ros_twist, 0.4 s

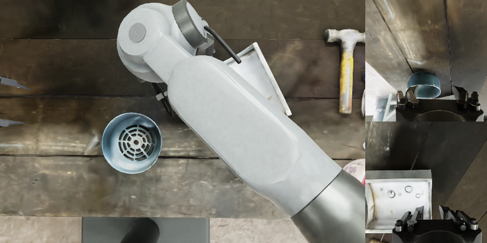R 577 -259 125, 15 -31 -94, 90 43 0, 34. L 475 142 154, -13 -72 -69, 98 -17 0, 71. Camera 415 -213 804, 4 4 -100, 0 -100 -4

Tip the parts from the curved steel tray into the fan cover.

right_twist: {linear: {x: 0.007, y: -0.015, z: -0.050}, angular: {x: 0.00, y: 0.00, z: -0.01}}
right_gripper: {position: 0.034}
left_twist: {linear: {x: 0.002, y: 0.000, z: 0.001}, angular: {x: 0.00, y: 0.00, z: 0.00}}
left_gripper: {position: 0.071}
